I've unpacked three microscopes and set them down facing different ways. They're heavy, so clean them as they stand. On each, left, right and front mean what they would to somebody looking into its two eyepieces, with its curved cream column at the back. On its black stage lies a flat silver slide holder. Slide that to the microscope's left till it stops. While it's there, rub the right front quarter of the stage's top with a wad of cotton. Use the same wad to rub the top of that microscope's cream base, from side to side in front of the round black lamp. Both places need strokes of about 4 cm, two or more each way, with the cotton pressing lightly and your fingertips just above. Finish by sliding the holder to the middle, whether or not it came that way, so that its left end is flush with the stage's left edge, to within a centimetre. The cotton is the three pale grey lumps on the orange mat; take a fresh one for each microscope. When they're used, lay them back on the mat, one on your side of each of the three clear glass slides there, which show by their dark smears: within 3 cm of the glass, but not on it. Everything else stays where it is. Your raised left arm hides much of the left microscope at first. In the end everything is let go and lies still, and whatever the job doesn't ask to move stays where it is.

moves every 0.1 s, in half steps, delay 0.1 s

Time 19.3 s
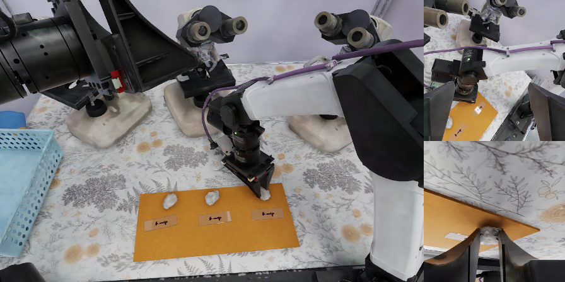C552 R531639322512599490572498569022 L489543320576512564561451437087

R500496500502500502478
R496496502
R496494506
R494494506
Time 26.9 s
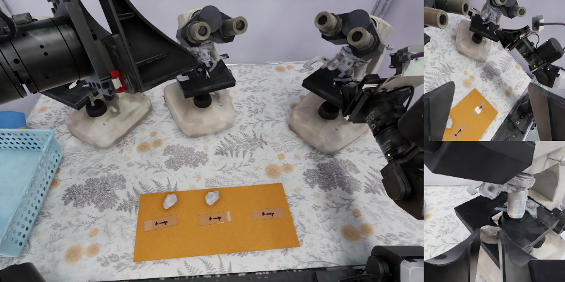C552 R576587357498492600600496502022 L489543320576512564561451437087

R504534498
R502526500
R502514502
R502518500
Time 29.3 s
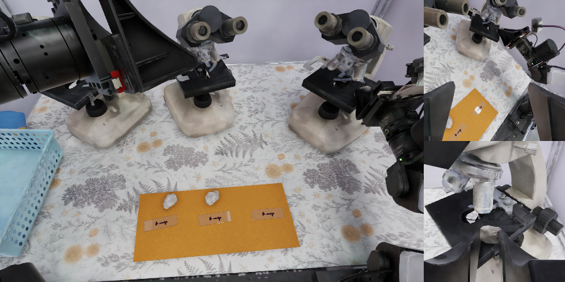C552 R586591359500488599600495500022 L489543320576512564561451437087

R460518493490498501490
R441518486490498501490
R441518484490500501490
R461518483490506501490
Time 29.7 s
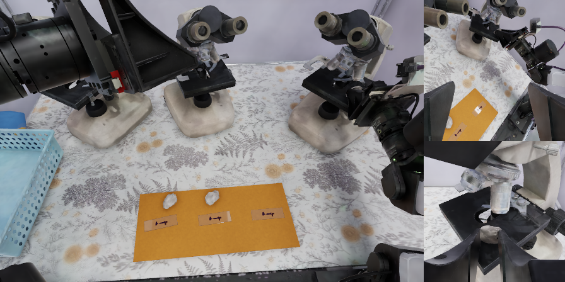C552 R577591358494489599600496505022 L489543320576512564561451437087

R504518494492510499490
R532518502492510499490
R557518510492508499490
R571518515492506499490
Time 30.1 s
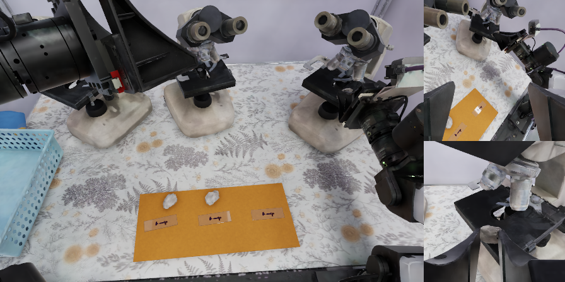C552 R577591357496489599600496503022 L489543320576512564561451437087

R563518516492502499490
R549514517492498499490
R511514509492496499490
R488518501490496501490
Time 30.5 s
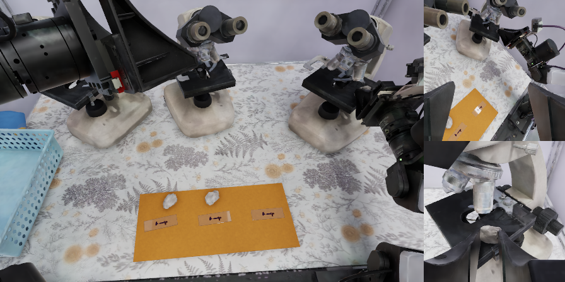C552 R587591359499488599600495500022 L489543320576512564561451437087

R460518493490498501490
R443518486490498501490
R443518482490500501490
R461520483490506499490
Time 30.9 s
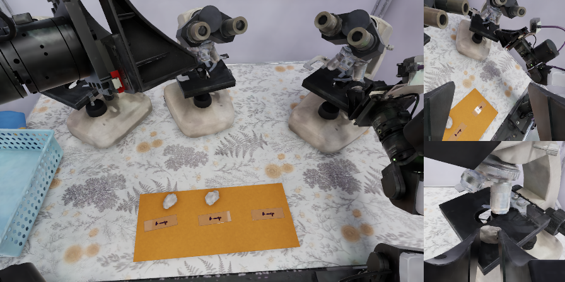C552 R577591358494489599600496505022 L489543320576512564561451437087

R491502489490510499490
R506486494492510499490
R505476492494514500490
R493464492496518500490
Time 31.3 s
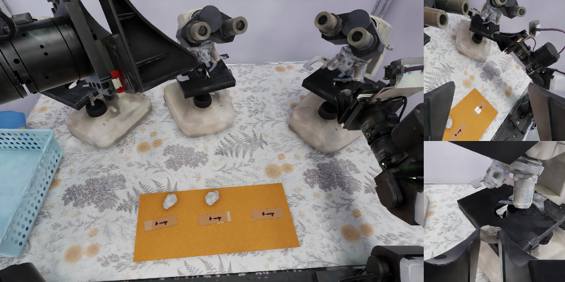C552 R575591356496491599600497504022 L489543320576512564561451437087

R481466491500524502490
R475470488504530502490
R487486489502538502490
R499500490502542502490
